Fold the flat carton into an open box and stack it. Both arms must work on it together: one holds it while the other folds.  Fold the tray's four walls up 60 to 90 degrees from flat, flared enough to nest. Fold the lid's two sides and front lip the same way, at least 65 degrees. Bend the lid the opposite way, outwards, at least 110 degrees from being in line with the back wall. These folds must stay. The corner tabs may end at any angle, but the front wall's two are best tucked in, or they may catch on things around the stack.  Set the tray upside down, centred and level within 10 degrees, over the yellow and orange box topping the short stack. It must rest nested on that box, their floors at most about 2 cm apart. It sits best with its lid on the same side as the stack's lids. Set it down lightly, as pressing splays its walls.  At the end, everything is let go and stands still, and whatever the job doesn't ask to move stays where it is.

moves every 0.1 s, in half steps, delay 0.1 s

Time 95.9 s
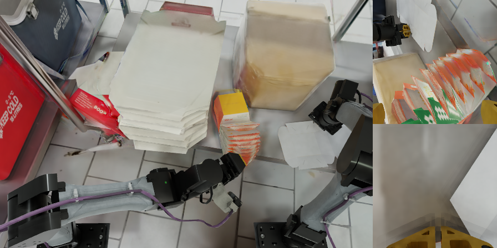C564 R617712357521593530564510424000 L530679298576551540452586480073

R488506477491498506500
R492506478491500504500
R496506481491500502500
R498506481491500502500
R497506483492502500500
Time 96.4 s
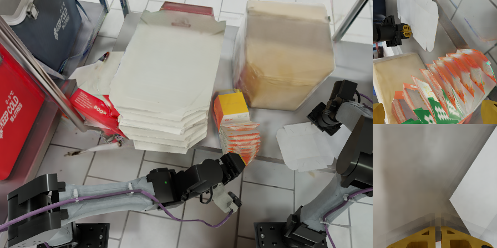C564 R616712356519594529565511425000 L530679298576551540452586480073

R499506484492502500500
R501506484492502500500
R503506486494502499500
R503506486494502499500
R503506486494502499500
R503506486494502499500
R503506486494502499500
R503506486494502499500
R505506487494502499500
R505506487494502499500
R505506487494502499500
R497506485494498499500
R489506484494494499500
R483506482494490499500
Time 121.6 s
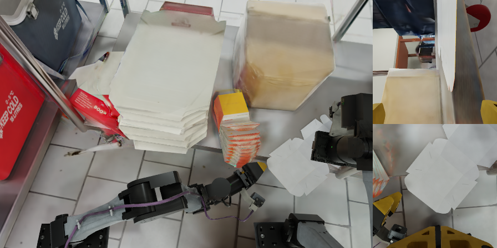C564 R581651307512593534597497474000 L561712308589499546500600503073

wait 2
R496502499
R496502499
R496502499
R498502498
R498502498
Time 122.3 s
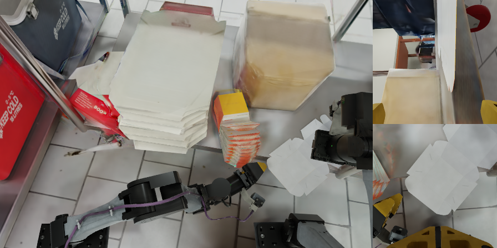C564 R581651308512593534597497474000 L561712308589499546500600503073

R498502498
R496502497
R496502497 L515516497
R496502497 L529530496500498500500
R498502498 L555532493
L569530489
L579520491498498508500
L574516496498498510500
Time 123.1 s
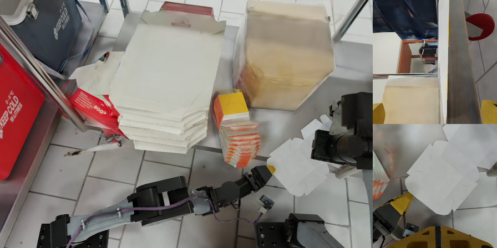C564 R581651308512593534597497474000 L573714306589494546505600505073

L553524500497496514500
L541534508497496516491
L534542513496496518491
L532540515497498516495
L526534513497498514500
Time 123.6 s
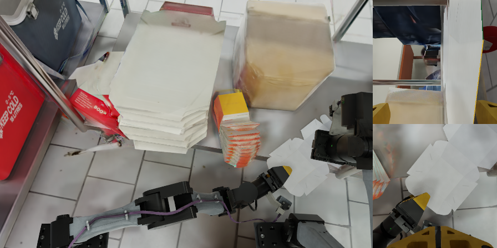C564 R581651308512593534597497475000 L583713306588494547505600505064

L522530511497498514500
L516526509498498512500
L514526511498498512492
L512526511498500512492
L514526511498500510500
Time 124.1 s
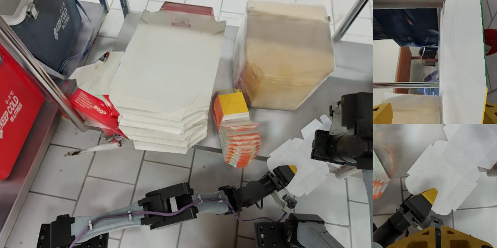C564 R581651308512593534597497475000 L587714307588495547504600504057

L514526511498500510500
L510526510498500510500
L504526509498500510500
L500522508498500510500
L499520506498500510500
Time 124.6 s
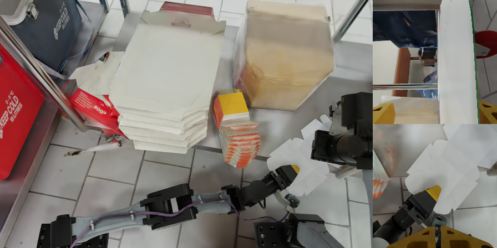C564 R581651308512593534597497475000 L589715308588496547503600504057

L499516506498500508500
L499516506498500508500
L499512506499500506500
L500508502
L500504502
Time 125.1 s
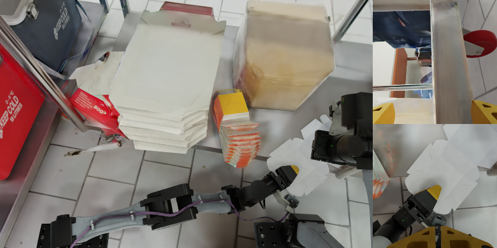C564 R581651308512593534597497475000 L589717307588499547500600503057

hold
hold
hold
hold
L500498502500500500460
L500498502500500500460
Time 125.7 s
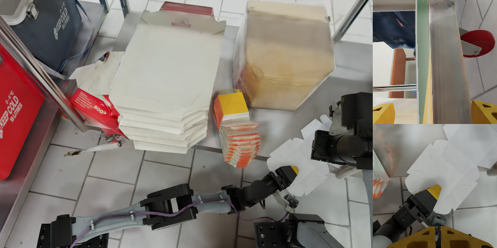C564 R581651308512593534597497475000 L589718307588499547499600503037

L499498504500498500464
L500498502500498500483
hold
hold
hold
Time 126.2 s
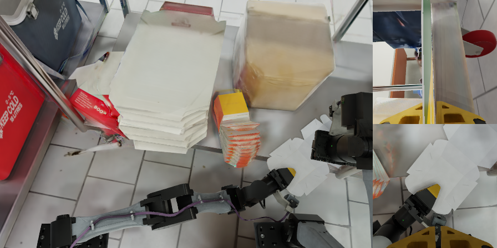C564 R581651308512593534597497475000 L589717308588499547500600503001

hold
L498486502
L496468501
L491448504
L485426505
L482410509
L484396511
L492402511502502490499
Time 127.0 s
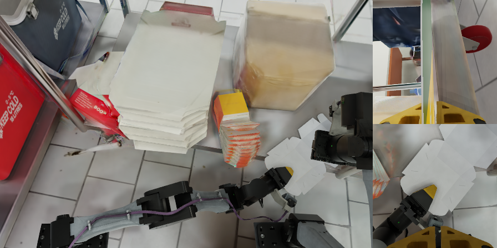C564 R581651308512593534597497475000 L586715309588505548493600502002

L499412504502502488499
L502428498502502488499
L504442493502504490499
L504442493502504490499
L504442493502504490499
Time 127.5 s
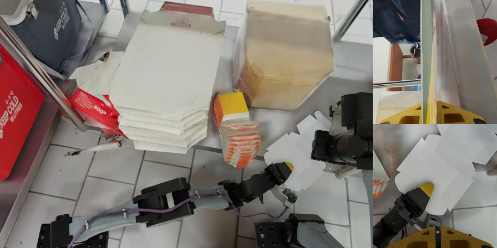C564 R581651308512593534597497475000 L585711310587504548494600502002

L504442493502504490499
L505450493502504490499
L505468495502502492499
L503490495
L501504496
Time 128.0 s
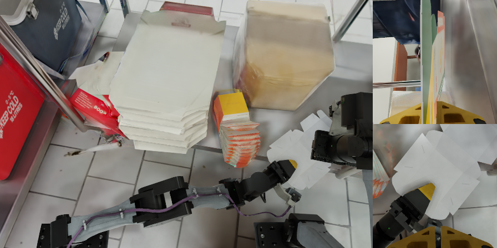C564 R581651307512593534597497475000 L586703310588501548498600503002

L500504498
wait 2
L500504498
L500506500
L500508500
L500510502
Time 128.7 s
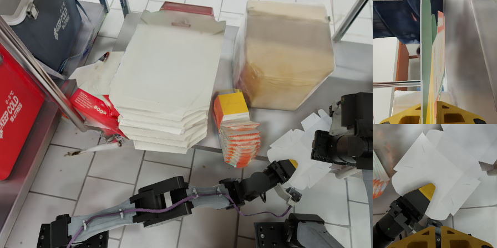C564 R581651307512593534597497475000 L586702310588499548499600503002

L500510500
L500510500
L500510500
R500490500506502499500 L504490513511500504499
R498478502514506501500 L508470522523500509499
R498454502530512502500 L515426527542500515499
R497432504544516505500 L517392538558498518499
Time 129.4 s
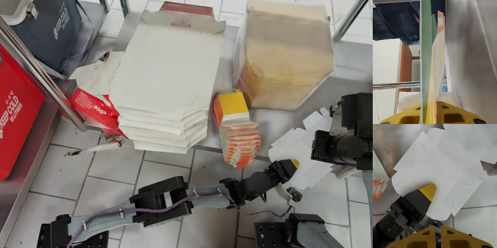C564 R581650307512593536596498473000 L587698311588496547499599511002

R496410507556520507500 L509370535553494513499
R497396516564522509500 L501352525544494507500
R494382519571522514500 L484336507514496491500
R494374519574524519500 L473314495489500473500
R489368516576524525500 L445316497465502462499
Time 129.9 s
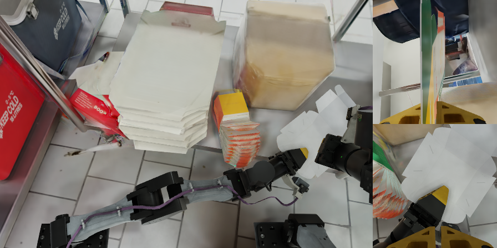C564 R578637305510579561593515465000 L587679316587486547499595530002

R481364515577520532500 L424338503445502460500
R474370509570514538500 L402372519436500463499
R472378509564512545500 L389392535432496462499
R467384504555506550500 L376406547432492462499
R461390500551500551500 L369412551434490462499
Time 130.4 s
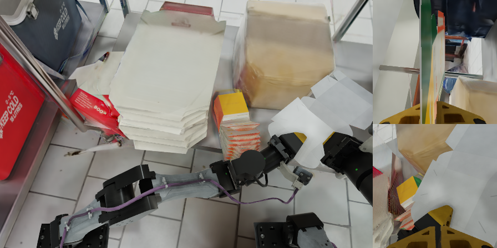C564 R571621303497556583585545472000 L571653316585484551520598496002

R453394499544494554500 L366418547434488460499
R445402499538488556500 L364422540435488456499
R438412502529484559500 L365432530432486454499
R432418505521480559500 L367442524428486451499
R415430507513474556500 L373452515428486451499
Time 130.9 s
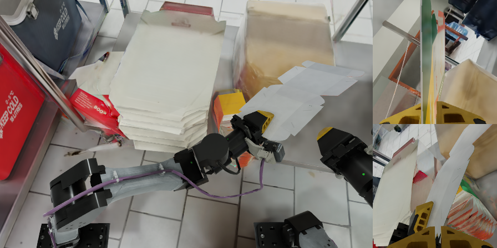C564 R562613302476544587570570484000 L548635321577483561547580463001

R405438514506470554500 L376462510427488449500
R396450522496472550500 L379472504427488449499
R398458531489476547500 L380482500427488447499
R391462527487476542500 L382490499429488445499
R391462525487478542500 L382492497432486444499
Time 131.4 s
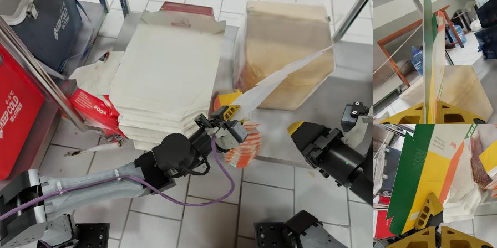C564 R544612305450545574554583486000 L526623320570484570569539439002

R390460521487480542500 L382496497436486442499
R390460521488484540500 L381496495436486440499
R388462518486488538500 L381498493441488437499
R386462518486490538500 L383498493444488436499
R409458516491494535500 L405506497453490448499
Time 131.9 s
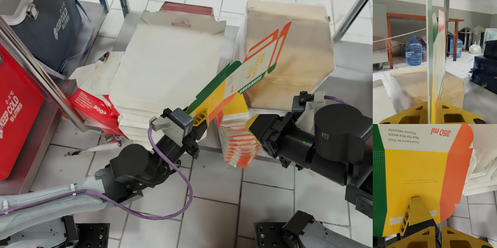C564 R523615308436549559545586477000 L504615317561482577576486437002

R432450515498498532500 L424512501461490460499
R457444512505500527500 L454522507473492480499
R475438505509500524500 L472532509481492494499
R485440505512500523500 L482534511487492504499
R487444505513500519500 L484532509490492508499
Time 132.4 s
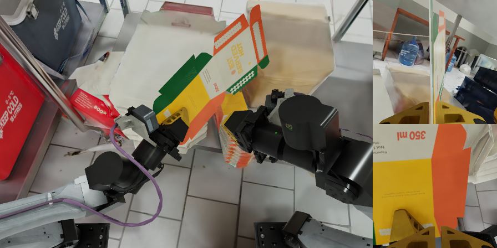C564 R516616310433549555540587471000 L496612317556480580571461441002

R487446505511498516500 L484530507492492511499
R487448504511498516500 L484530507492492511499
R489454504511498515500 L487524505494494509499
R491472502508500510500 L491516504496496507499
R494486501505500505500 L495508503
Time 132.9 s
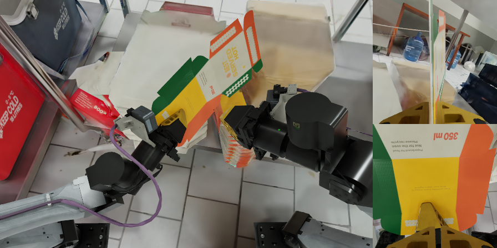C564 R515611310430543557534590475000 L494616318554485583574462444002

R498492500 L498504502
R502496502
hold
hold
L500496500
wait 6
R485528493496494491500
R470552486491488484500
R470552488491488484500 L500496500
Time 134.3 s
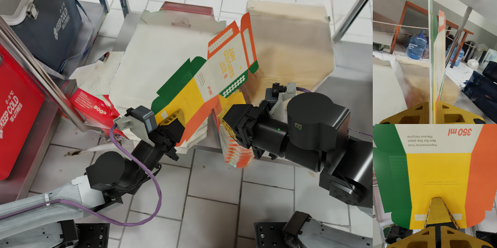C564 R512610309428541555534591476000 L494617319554486583575463445002

R466572487489486475500 L500496500
R462588484488484469500 L500494500500500498499
R454606476485480464500 L500494500
R454618476484478460500 L500494500
R458622475482480458500 L500494500501500496499
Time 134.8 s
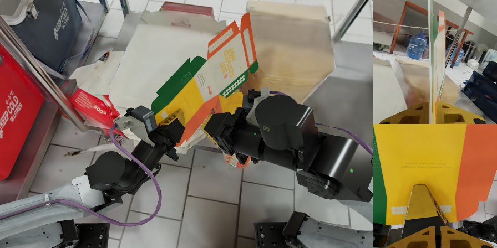C564 R503620307428552545546585475000 L494617319554486583575463445002

R464616476484480458500 L500494500
R478594477488484467500 L500494500
R488576487491488474500 L502492500
R491564494494492480500 L502492500
R486562499493494482500 L500492498499500494499
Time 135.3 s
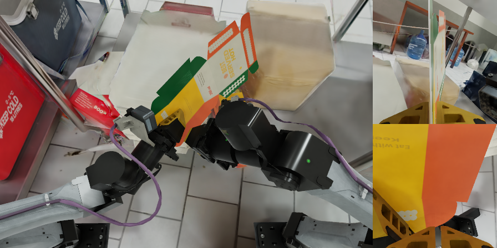C564 R497630305432563538558578475000 L494617319554486583575463445002

R482566500493494482500 L502492498
R479560502495494487500 L502492498
R479554504496494489500 L502494498
R481546502498496491500 L502496498
R484536501500496492500 L502496500
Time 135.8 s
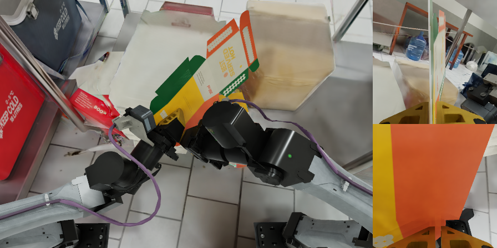C564 R494636307434566536561575473000 L493616319553485583574461445002

R486530499500496492500 L502496500
R486524499500496492500 L502496500
R487518502500496492500 L504498499
R485512503499498494500 L504498499
R485504503501498494500
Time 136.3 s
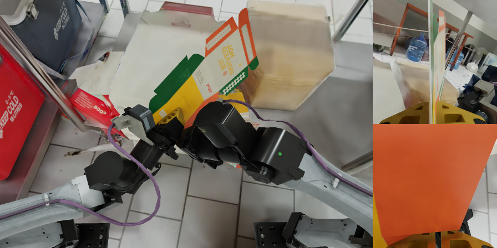C564 R491637308435568535562574473000 L493615319552485584575460447002

R490506500501498494500 L506502499
R492510498499496494500 L509506498
R493510496499496496500 L509508496
R493512496499496496500 L509508496
R493512496 L509508496
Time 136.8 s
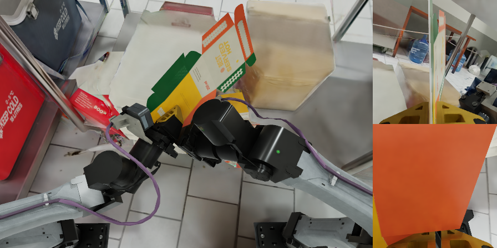C564 R491637308435568535562573473000 L492614320550484585575459448002

R493512496 L509508496
R493510496 L509508496
R493510496 L509506496
R493508496 L509504494
R495506497 L507504493
R494502499 L507504493
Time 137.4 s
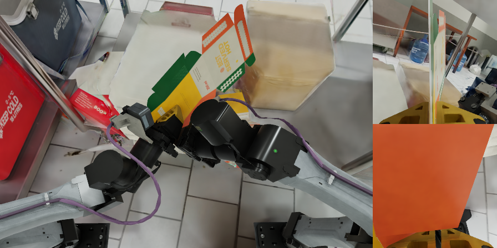C564 R490638308437570534565572473000 L492615320551484585575460448002

R496498499 L505504495
R500492502 L500504498
R500490502 L500504500
R500490502 L498506500
R502490502 L498506500
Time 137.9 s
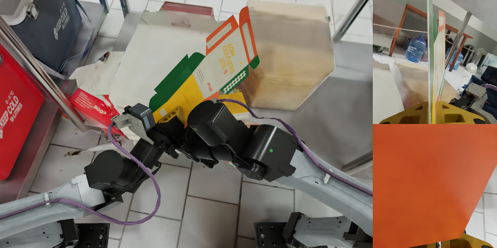C564 R490639308437571533566571474000 L493615319553484583574460446002

R502490502 L498504500
R500490502 L498504500
R502490502 L498504500
R502492502 L498504500
R500492502 L498504500
R502492502 L498504500
R500492502 L500504500
R500492502 L500504502
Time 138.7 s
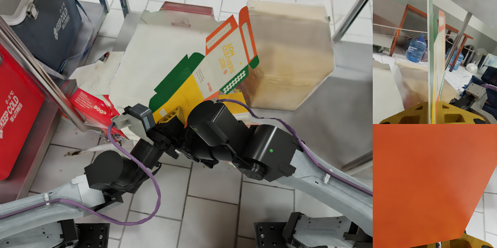C564 R490639307437570533565571474000 L493614319553484584574460446002

R500492502 L500506502
R500494502 L500506502
R500494502 L500506502
R504498499 L500506502
R511500498 L498506502
R515504495 L497504504498498500499
R520508494500500498500 L497504504
